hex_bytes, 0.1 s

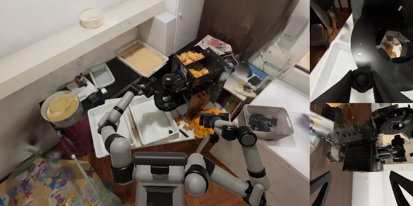R 270 763 417, 5 63 77, -100 2 5, 89. L -37 1001 745, 54 76 36, 60 -5 -80, 30. Camera 1324, -2 84 54, 100 2 0

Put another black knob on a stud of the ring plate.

80080080080080080001F8157F481F800800800BE8
